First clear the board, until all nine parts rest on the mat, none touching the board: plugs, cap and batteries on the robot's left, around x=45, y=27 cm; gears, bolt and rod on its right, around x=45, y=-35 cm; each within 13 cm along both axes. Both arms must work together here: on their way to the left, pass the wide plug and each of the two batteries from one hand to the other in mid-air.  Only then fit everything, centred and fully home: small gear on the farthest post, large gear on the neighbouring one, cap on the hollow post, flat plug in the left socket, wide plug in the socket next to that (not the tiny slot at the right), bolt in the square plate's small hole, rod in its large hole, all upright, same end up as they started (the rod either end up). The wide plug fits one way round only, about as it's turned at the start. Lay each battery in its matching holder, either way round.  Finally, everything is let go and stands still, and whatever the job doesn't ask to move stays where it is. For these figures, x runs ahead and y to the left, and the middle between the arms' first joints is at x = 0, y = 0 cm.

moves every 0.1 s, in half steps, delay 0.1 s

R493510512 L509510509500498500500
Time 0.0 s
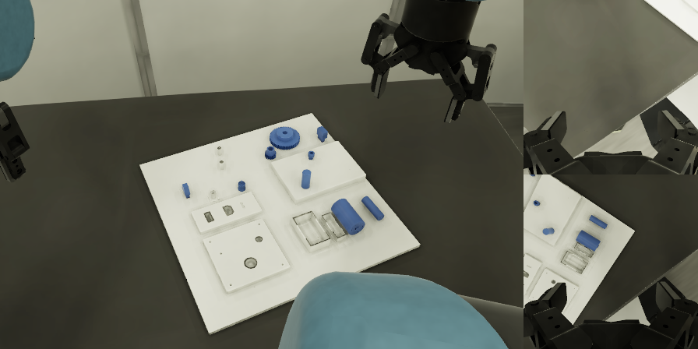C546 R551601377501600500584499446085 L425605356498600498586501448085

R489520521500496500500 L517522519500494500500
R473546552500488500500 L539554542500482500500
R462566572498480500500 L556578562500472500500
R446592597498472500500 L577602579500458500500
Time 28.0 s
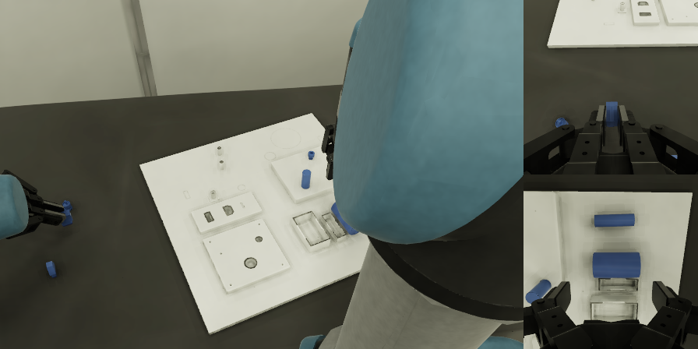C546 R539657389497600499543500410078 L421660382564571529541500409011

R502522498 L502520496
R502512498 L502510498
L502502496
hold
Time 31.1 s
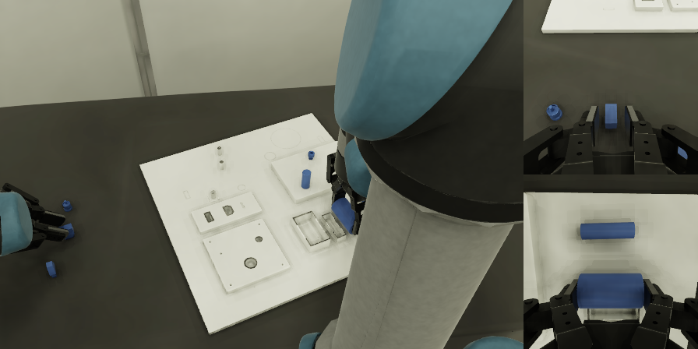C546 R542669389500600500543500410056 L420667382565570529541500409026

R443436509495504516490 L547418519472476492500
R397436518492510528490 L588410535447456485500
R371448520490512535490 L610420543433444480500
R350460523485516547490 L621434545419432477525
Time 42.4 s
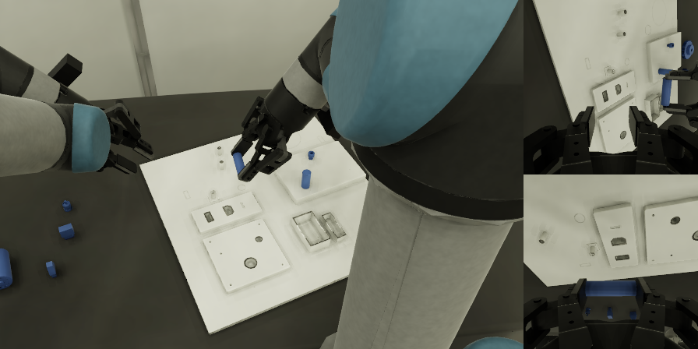C546 R492647398441580489521502402046 L458639394565575512573434515033

R406488504493508522490 L545482525503504490500
R438494502497504512490 L521490511
R458496503498502508490 L510494507
R482500503 L504496502
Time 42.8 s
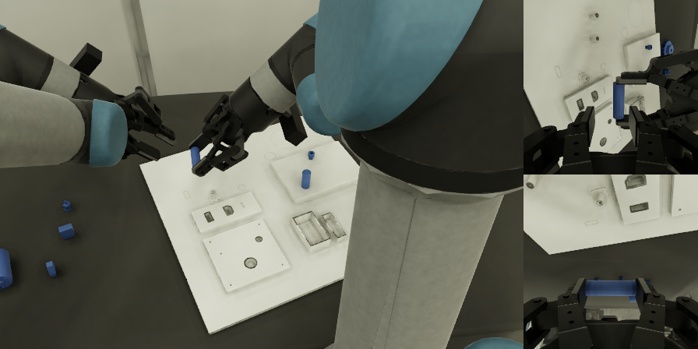C546 R477645399431571488517500401046 L465637398570571511570429513033

R492500502 L502496502
L502496502
L502496502
L502496502
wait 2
L508506500
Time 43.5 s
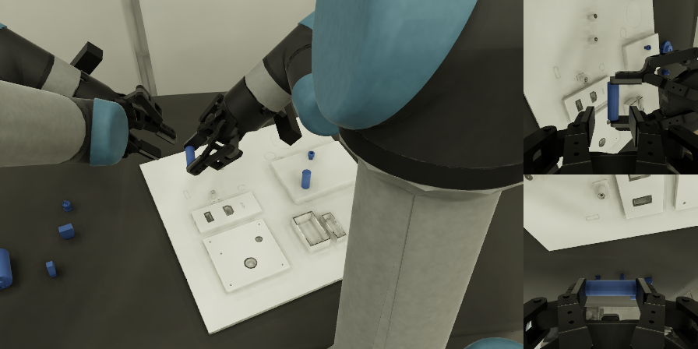C546 R475645399430571488517500401046 L465636398570571512570429512033

L516514501
L530528504
L536536504
L536536504
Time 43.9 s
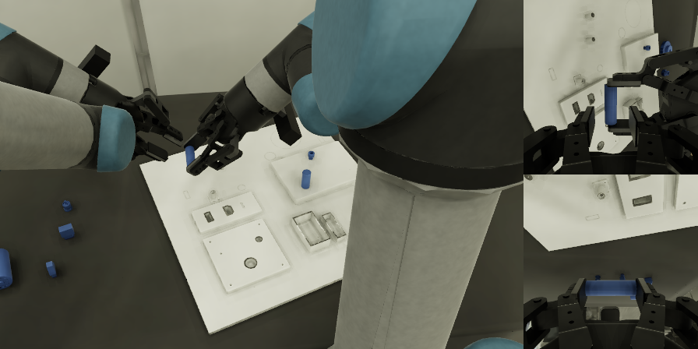C546 R475645399430571488517500401046 L469639399570570512569429512033

L528530502
L518522501
L510518499
L506514498
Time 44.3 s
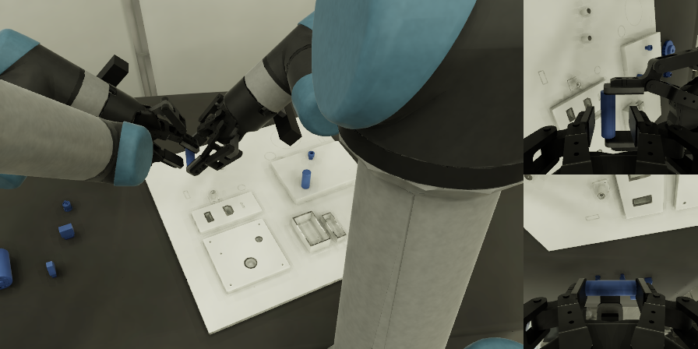C546 R475645399430571488517500401046 L474643399570570512569429512033

L504512498
L502508498500500502492
L500506498500500502492
L498504498500500502486
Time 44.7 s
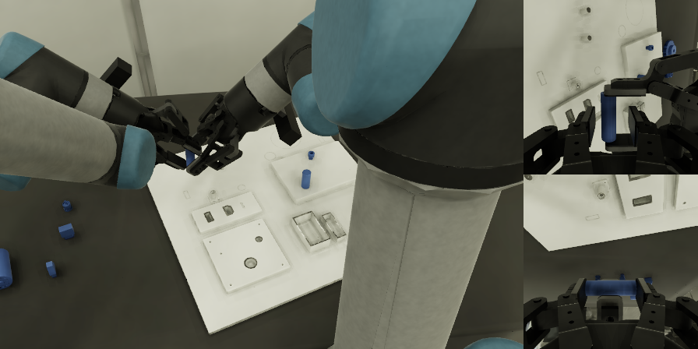C546 R475645399430571488517500401046 L475644400570571512570429512029

L498502498500500500493
L498502498500500500491
hold
L500500500500500500494
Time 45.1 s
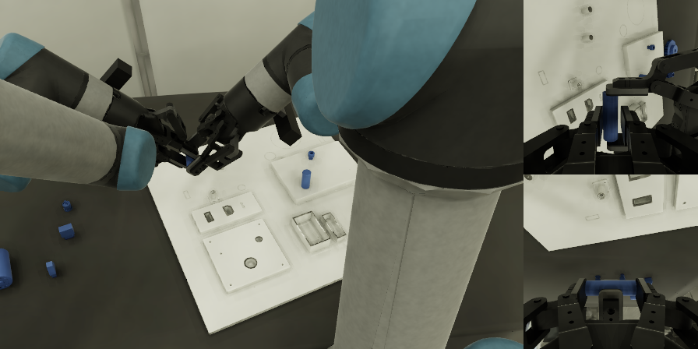C546 R475645399430571488517500401046 L474644399570571512570429512017

hold
L500500500500500500486
L500498500500500500487
L500498500500500500487
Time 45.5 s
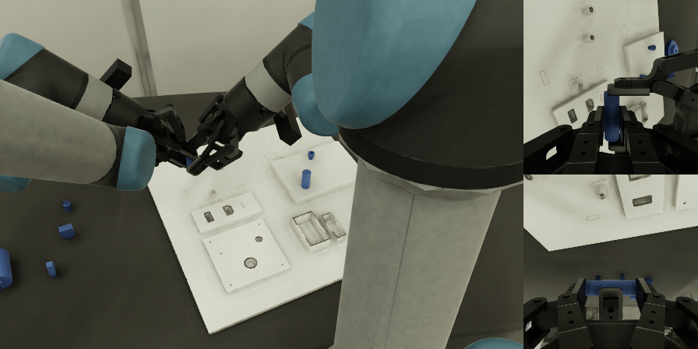C546 R475645399430571488517500401046 L474644399569571512570430512014

L500498500500500500487
L500498500
hold
R500500500500500500516
R500500500500500500516
R500500500500500500516
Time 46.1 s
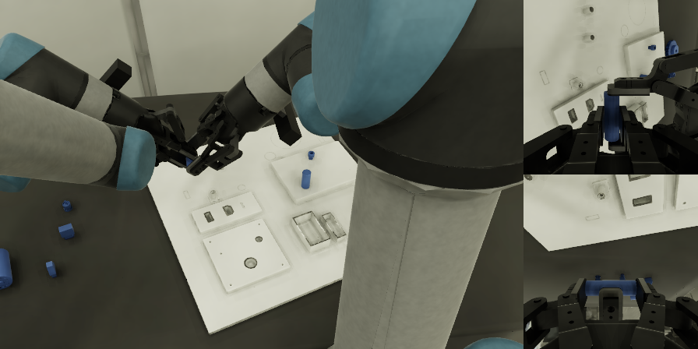C546 R475645399430571488517500401046 L474644399569571512570430512014

R500500500500500500506
hold
hold
R514498503 L486498497
R528496504 L470496494
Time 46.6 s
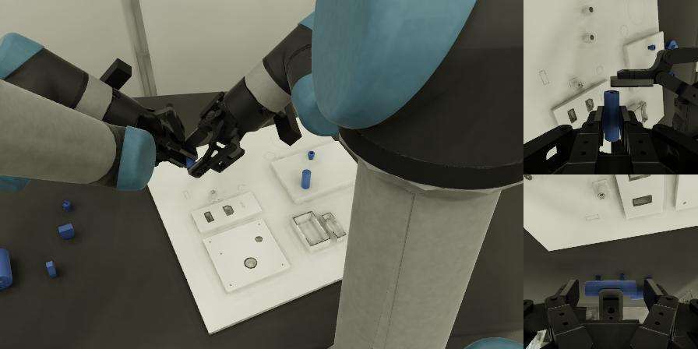C546 R475645399430571488517500401062 L474644399569571512570430512014

R562500510508484494500 L427504489498498506490
R583506513515470489500 L393512485495496512490
R595514518527446482500 L357528481492490528490
R589518517531436478500 L345536480490486539490
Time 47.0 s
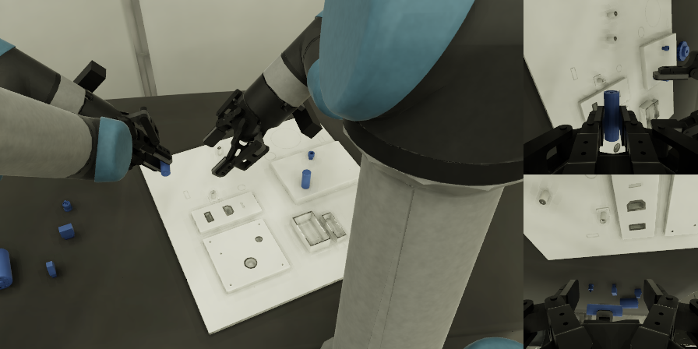C546 R486646400435574484529504404062 L461645397566574511573433515014

R577518515536428476472 L335544480485482553490
R569518514536430476472 L333542480482482559490
R563516514536428476474 L333542480482480561490
R561516514536428476490 L333542480482480561490
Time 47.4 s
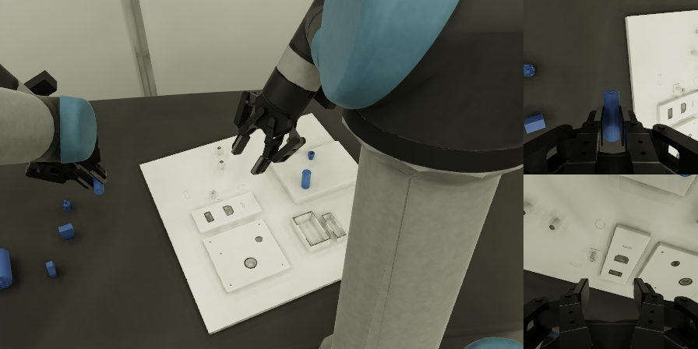C546 R499649403455586477567515427039 L432653393538592509588461528014

R559514514536428474500 L339544480485482551490
R559516514536428476500 L347546481485486545490
R561516514536428476500 L381554483490490529490
R565516514536428476500 L413562487493492522490
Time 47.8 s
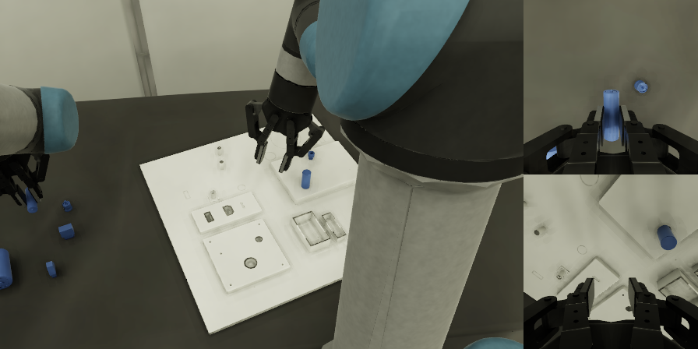C546 R510653405479596482594514468034 L405660390507600502592493539014

R565514514531436478500 L456556493497496510490
R563514514529442480500 L478546495498498506490
R549510511519460485500 L494526496
R538506508515474491500 L496516496
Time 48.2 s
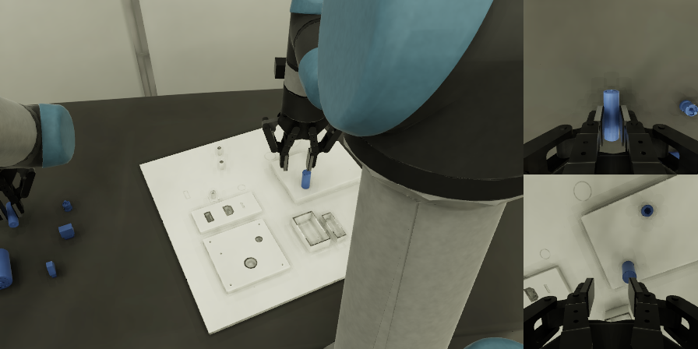C546 R521656407497600496600504508034 L397668389500600501591500541014

R520500505506490496500 L496506496
R510500503 L496506496
R504496502 L498504498
R504496502
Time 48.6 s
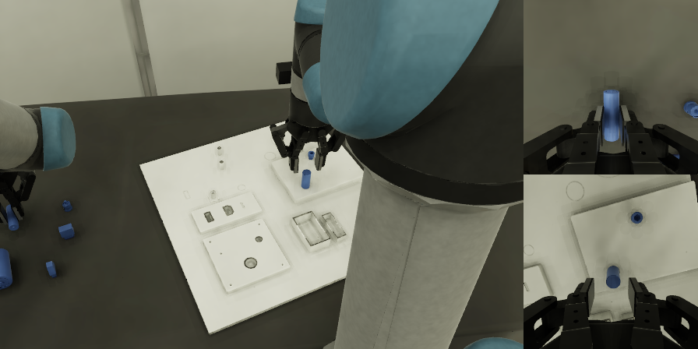C546 R524657407500600500599500516034 L397669389500600500591500542014

R504496502
R502498502
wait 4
R502508500 L500506498
R502518500 L500514498
R500530500 L500516498
R500534500 L500514500
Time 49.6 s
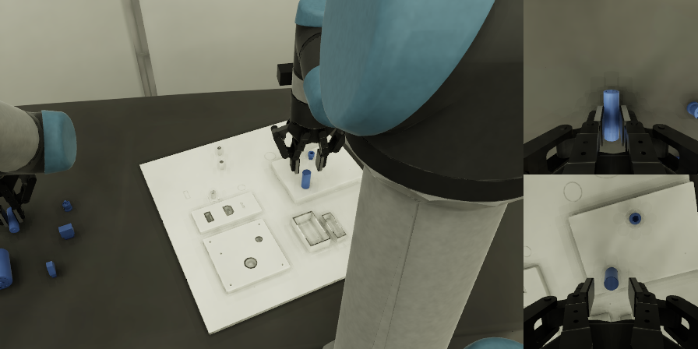C546 R525658408500600500599500516034 L397671389500600500591500542014

R500528498 L500508500
R500520498 L500506500
R500514498
R500512498
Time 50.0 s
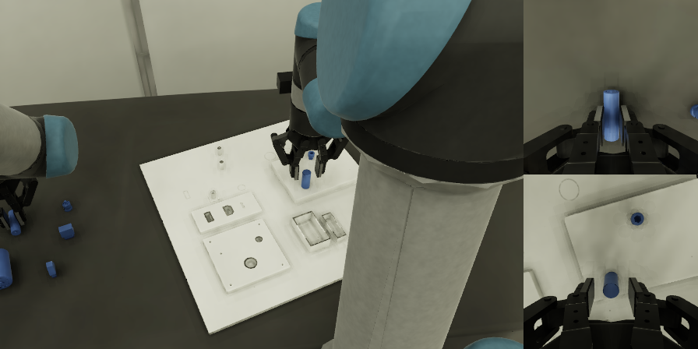C546 R525662408500600501599500516034 L396672389500600500591500542014

R500508498498500500492 L500500500500500500515
R500506498498500500492 L500500500500500500515
R500504498498500500486 L500500500500500500515
R500504498500500500493 L500500500500500500507
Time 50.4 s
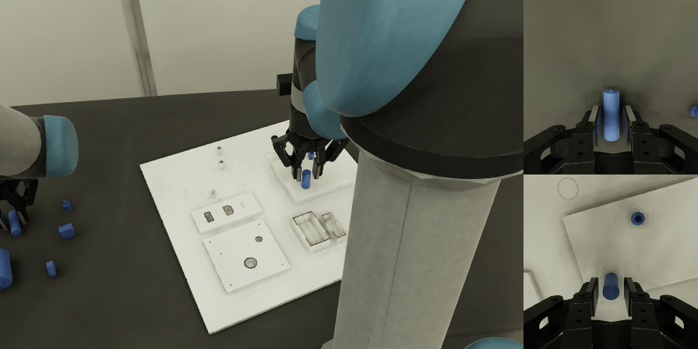C546 R525663408500600500599500516025 L396672389500600500591500542026

R500502498500500500477
R500502500500500500483
R500500500498500500485
R500500500500500500487
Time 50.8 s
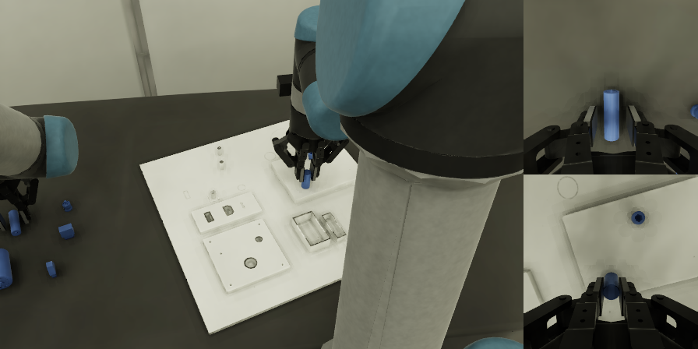C546 R525663408500600500599500516015 L396672389500600500591500542029

R500500500500500500487
R500500500500500500487
hold
R500480498 L500484500
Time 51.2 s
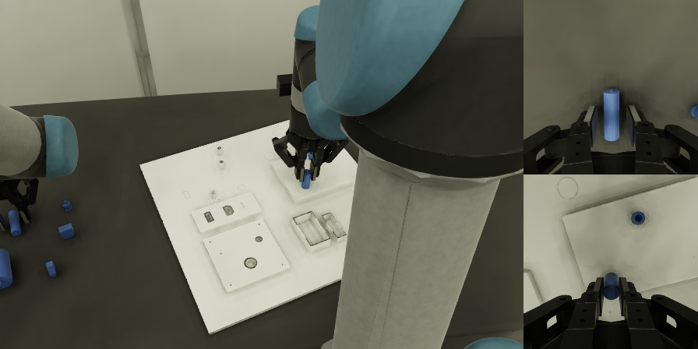C546 R525663408500600500599500516015 L396672389500600500591500542029

R500460500 L500468500
R506450496 L521446509
R514454495 L543436521
R561468480 L578444541
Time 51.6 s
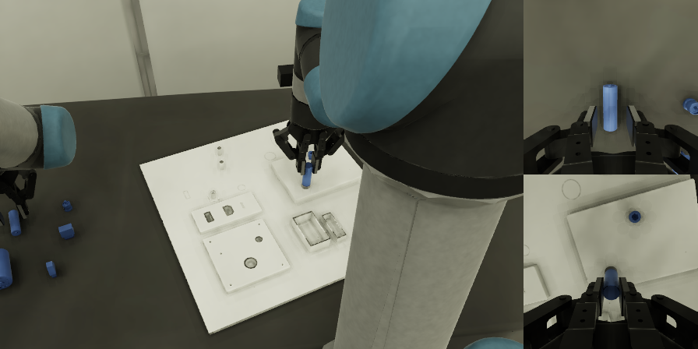C546 R525658407500600499599500516015 L398667389500600499591501542029

R600480466 L597458552
R637490450 L591488548
R640494446 L572510536
R646496445 L537524520
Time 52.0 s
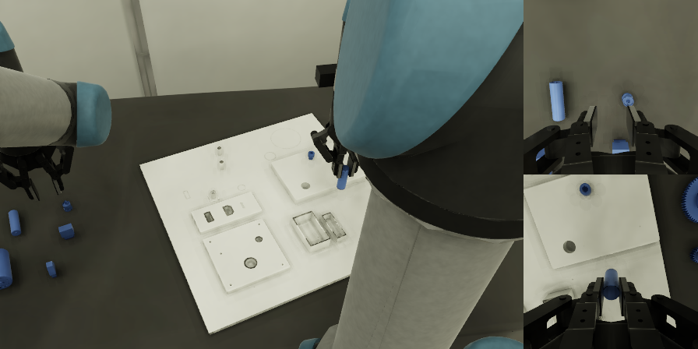C546 R543655401500600499599500516015 L413662396500600500591500542029

R646498447 L519524511
R637502448 L502512504
R629506450 L502506502
R599522462
